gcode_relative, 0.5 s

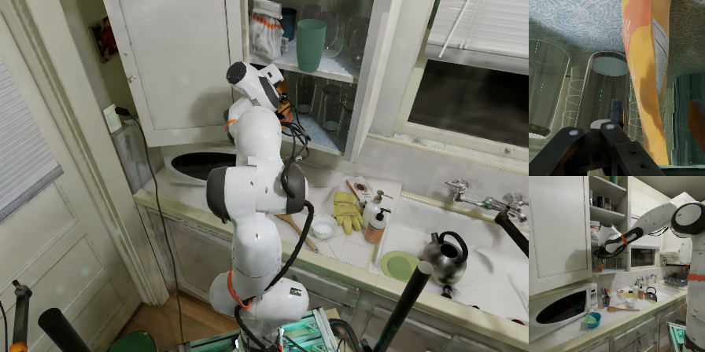R 674 -231 499, 54 -53 -65, 61 78 -12, 51. Camera -440 91 1193, 71 -17 -68, -24 -97 0

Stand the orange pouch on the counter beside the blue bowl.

G91 G1 X-0.6 Y-0.1 Z0.3 A-0.3 B-0.1 C0.0 S0.0
